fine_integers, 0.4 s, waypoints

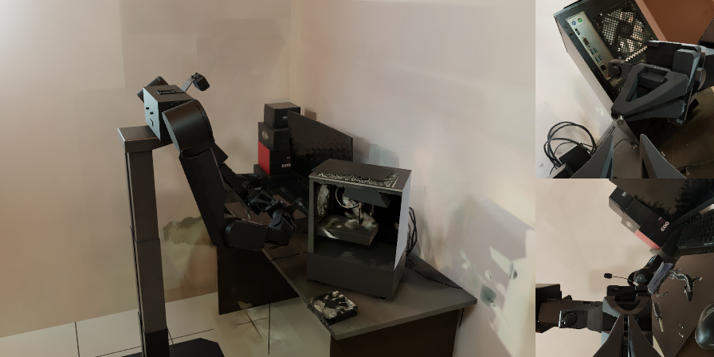R 414 95 177, 32 93 16, 61 -7 -79, 3. L 405 139 162, 22 -94 25, -77 -33 -55, 18. Camera -334 -1645 967, 35 87 -34, 93 -37 0
41430,9475,17685,-14408,-2277,-8018,292,40474,13881,16152,9233,-13507,19705,1835

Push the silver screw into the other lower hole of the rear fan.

41339,9504,17683,-14389,-2266,-8010,0,40818,13472,16784,9132,-13520,19800,1863
